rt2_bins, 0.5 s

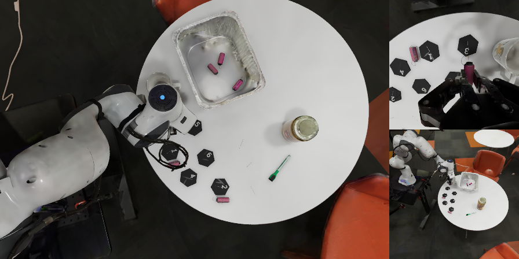R 522 86 129, -3 -1 -100, 14 99 -1, 19. Camera 564 -71 1207, 2 9 -100, 96 -28 0

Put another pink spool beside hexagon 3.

0 101 111 94 128 128 105 254
